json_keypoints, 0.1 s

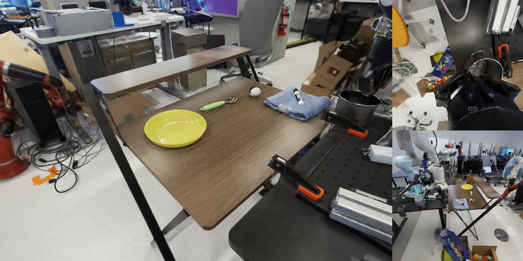R 312 -249 84, 0 0 -100, 22 98 0, 4. Camera 211 464 376, 63 -51 -58, -65 -76 -3
{"arm": {"points": [312.2, -249.8, 203.5, 309.3, -261.2, 83.5, 314.6, -237.5, 83.5]}}

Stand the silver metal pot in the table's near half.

{"arm": {"points": [311.2, -249.7, 231.2, 308.8, -259.3, 111.2, 313.2, -239.5, 111.2]}}
